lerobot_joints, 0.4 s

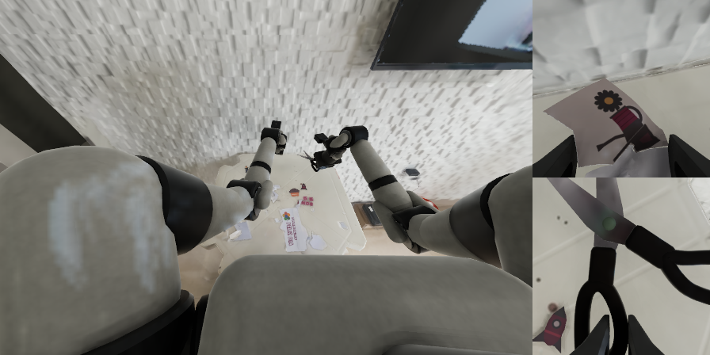R joints -21 19 -11 -101 32 82 5, 599 -167 98, 43 13 -89, 29 -96 0, 10. L joints -26 -20 -2 -64 -9 50 2, 724 29 99, 70 -10 -71, -18 -98 -4, 52. Torso joints 471. Base. Camera 64 63 580, 69 0 -72, 1 -100 0
{"right_j1.pos": -20.5, "right_j2.pos": 18.5, "right_j3.pos": -11.1, "right_j4.pos": -100.6, "right_j5.pos": 32.5, "right_j6.pos": 82.0, "right_j7.pos": 5.5, "right_grip.pos": 12, "left_j1.pos": -26.1, "left_j2.pos": -20.1, "left_j3.pos": -2.0, "left_j4.pos": -63.8, "left_j5.pos": -8.6, "left_j6.pos": 49.8, "left_j7.pos": 2.4, "left_grip.pos": 58, "t1.pos": 470.7, "forward.pos": 0.0, "left.pos": 0.0, "turn_left.pos": 0.0}

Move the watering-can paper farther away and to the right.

{"right_j1.pos": -20.4, "right_j2.pos": 18.4, "right_j3.pos": -11.0, "right_j4.pos": -100.6, "right_j5.pos": 32.0, "right_j6.pos": 82.0, "right_j7.pos": 5.3, "right_grip.pos": 6, "left_j1.pos": -26.1, "left_j2.pos": -20.2, "left_j3.pos": -1.9, "left_j4.pos": -63.8, "left_j5.pos": -8.8, "left_j6.pos": 49.8, "left_j7.pos": 2.4, "left_grip.pos": 55, "t1.pos": 445.5, "forward.pos": 0.0, "left.pos": 0.0, "turn_left.pos": 0.0}
